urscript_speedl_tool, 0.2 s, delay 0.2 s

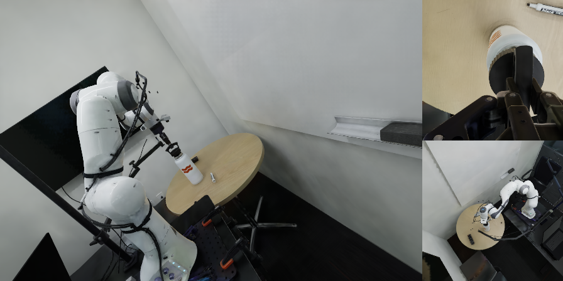R -514 349 1135, -1 100 0, 39 0 -92, 17. Camera 647, -23 36 91, 85 53 0

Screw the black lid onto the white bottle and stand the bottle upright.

speedl(in_tool([0.000, 0.000, 0.000, 0.00, 0.00, 0.00]), a=5)
rq_move(255)
